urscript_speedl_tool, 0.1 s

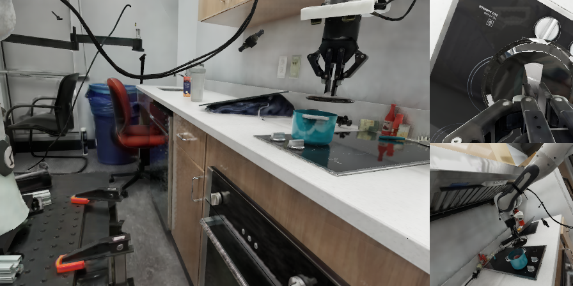R 282 24 624, 2 100 1, -77 1 64, 12. Camera 170, 2 27 96, 100 -6 0

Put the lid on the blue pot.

speedl(in_tool([-0.036, 0.050, 0.010, 0.00, 0.00, 0.00]), a=5)
rq_move(255)
